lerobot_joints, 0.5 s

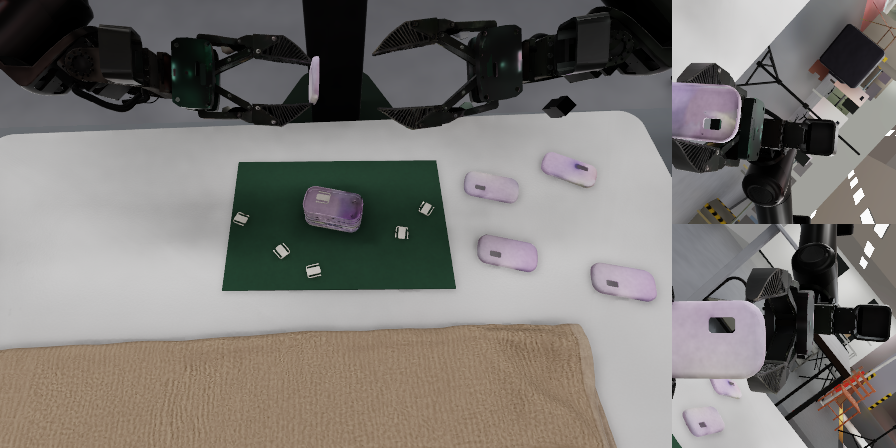R joints -47 -68 83 -111 -82 2 44, 313 -45 188, 0 99 -12, 78 -7 -62, 46. L joints -57 69 -90 -112 89 6 -43, 335 40 207, 1 -99 -11, -75 -8 66, 62. Camera 715 -23 559, -47 1 -88, 4 100 -1
{"right_j1.pos": -47.4, "right_j2.pos": -68.4, "right_j3.pos": 83.3, "right_j4.pos": -111.0, "right_j5.pos": -82.3, "right_j6.pos": 2.4, "right_j7.pos": 44.1, "right_grip.pos": 49, "left_j1.pos": -57.5, "left_j2.pos": 69.4, "left_j3.pos": -89.7, "left_j4.pos": -111.5, "left_j5.pos": 89.4, "left_j6.pos": 6.2, "left_j7.pos": -42.8, "left_grip.pos": 65}

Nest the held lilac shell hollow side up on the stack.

{"right_j1.pos": -44.6, "right_j2.pos": -63.6, "right_j3.pos": 83.7, "right_j4.pos": -108.7, "right_j5.pos": -83.9, "right_j6.pos": -1.7, "right_j7.pos": 43.9, "right_grip.pos": 38, "left_j1.pos": -53.7, "left_j2.pos": 66.2, "left_j3.pos": -88.8, "left_j4.pos": -108.0, "left_j5.pos": 88.2, "left_j6.pos": 2.1, "left_j7.pos": -47.1, "left_grip.pos": 66}
